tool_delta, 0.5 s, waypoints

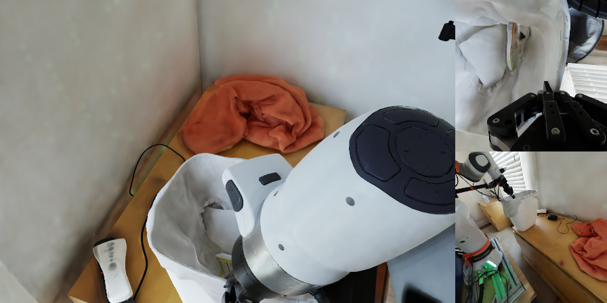R 5 464 213, -29 93 21, -31 11 -94, 5. Camera 744, 0 71 70, 100 0 0

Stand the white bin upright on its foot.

R502503508499500501530
